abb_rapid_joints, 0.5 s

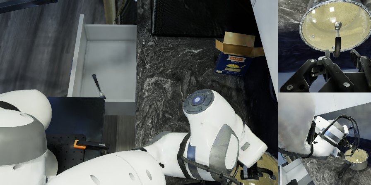R joints -73 44 70 -127 -106 145 80, 641 -33 168, 58 -13 -80, 18 98 -2, 45. Camera 320 -312 981, 0 54 -84, 100 -1 0
MoveAbsJ [-73.3,43.8,70.4,-126.8,-106.2,145.5,79.7], vmax, fine, tool0;
g_MoveTo 44.8;

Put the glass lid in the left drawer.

MoveAbsJ [-69.8,47.3,67.1,-123.3,-109.1,144.4,81.1], vmax, fine, tool0;
g_MoveTo 45.4;
